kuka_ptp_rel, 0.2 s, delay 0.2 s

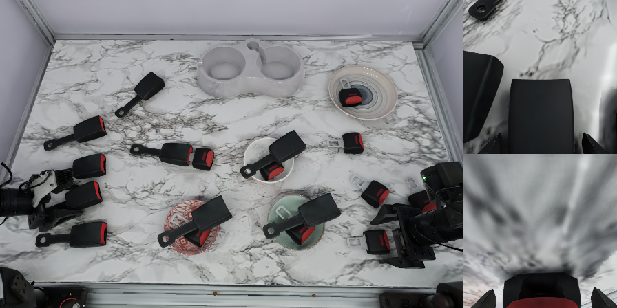R joints 6 68 26 -48 -24 94, 137 -319 22, -3 40 -91, -100 -3 2, 79. L joints 25 90 31 -33 45 92, 224 373 19, 28 -64 -71, -92 -40 0, 70. Camera 1 -6 720, 44 2 -90, 1 -100 -1

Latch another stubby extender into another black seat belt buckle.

R: PTP_REL {A1 0.01, A2 -0.01, A3 -0.06, A4 0.00, A5 0.00, A6 0.02}
R: GRIP(80.1)
L: PTP_REL {A1 -0.03, A2 -0.10, A3 -0.10, A4 0.04, A5 0.00, A6 -0.07}
L: GRIP(68.8)
